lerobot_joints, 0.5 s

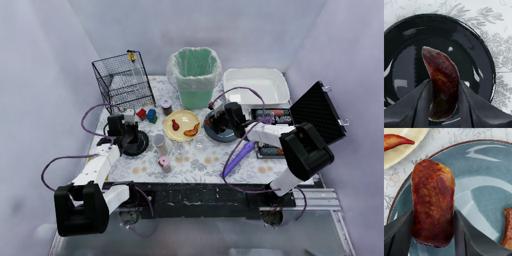R joints 30 95 46 11 -12 -10, 350 -73 70, 57 55 -61, 71 -70 2, 35. L joints 4 63 32 -16 3 5, 282 321 84, 68 1 -73, -2 -100 -2, 22. Camera -119 25 848, 50 1 -87, 0 -100 -2
{"right_j1.pos": 29.6, "right_j2.pos": 95.0, "right_j3.pos": 46.2, "right_j4.pos": 10.6, "right_j5.pos": -12.0, "right_j6.pos": -10.0, "right_grip.pos": 38, "left_j1.pos": 3.6, "left_j2.pos": 63.1, "left_j3.pos": 31.9, "left_j4.pos": -15.8, "left_j5.pos": 2.7, "left_j6.pos": 4.6, "left_grip.pos": 24}

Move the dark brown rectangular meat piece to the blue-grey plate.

{"right_j1.pos": 15.2, "right_j2.pos": 90.5, "right_j3.pos": 40.8, "right_j4.pos": 4.6, "right_j5.pos": -32.6, "right_j6.pos": -31.7, "right_grip.pos": 32, "left_j1.pos": 3.6, "left_j2.pos": 63.1, "left_j3.pos": 31.9, "left_j4.pos": -15.8, "left_j5.pos": 2.7, "left_j6.pos": 4.6, "left_grip.pos": 19}
